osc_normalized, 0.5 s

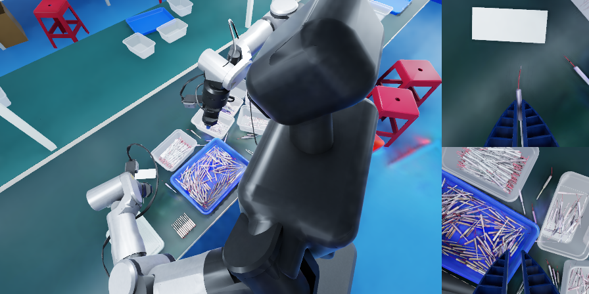R 329 -176 218, 19 5 -98, 26 -97 0, 15. L 477 148 63, 19 -25 -95, -78 -63 1, 5. Camera 62 257 917, 22 -45 -86, -90 -44 0

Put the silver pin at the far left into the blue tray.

[0.000, 0.000, 0.000, 0.000, 0.000, 0.000, 0.72, -0.133, -0.131, 0.024, 0.000, 0.000, 0.000, 1.00]
